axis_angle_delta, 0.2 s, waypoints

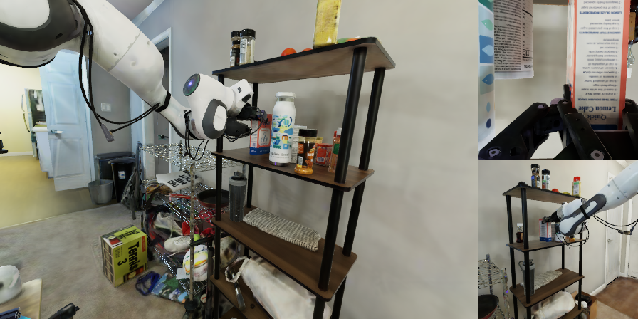R 831 65 157, 96 7 -26, -8 100 -2, 36. Camera 217 -462 167, 67 71 -22, 73 -68 4

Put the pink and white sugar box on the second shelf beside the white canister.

position: 1.0 0.4 -0.6; rotation: 0.74 0.67 0.08 1.4; gripper: 0.0
